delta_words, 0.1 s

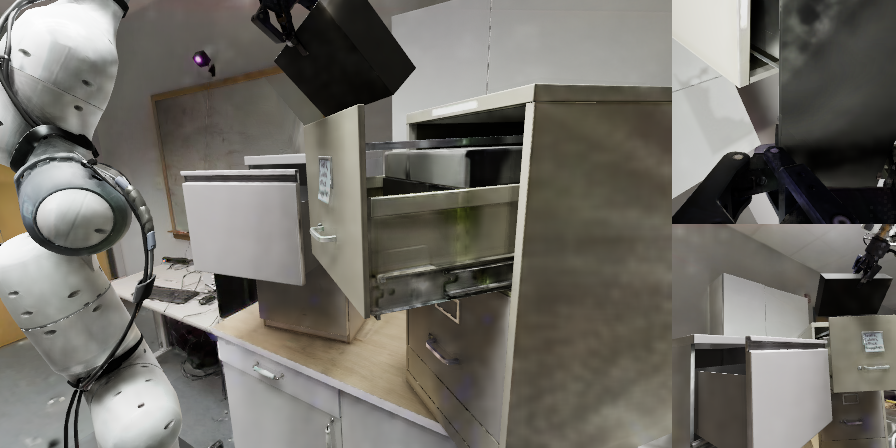R -31 -200 656, 53 67 52, -63 72 -28, 56. Camera 689, -1 22 98, 100 4 0

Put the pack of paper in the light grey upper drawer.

R left 41 down 2 away 58 tipnear 1 ccw 10 close 39
